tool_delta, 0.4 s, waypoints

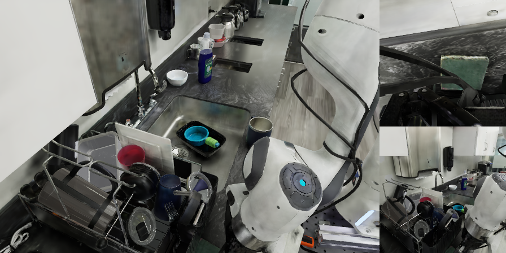R 79 633 281, -26 96 14, -52 -2 -85, 86. Camera 705, 0 63 77, 100 0 0

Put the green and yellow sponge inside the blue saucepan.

R498506503502496501499
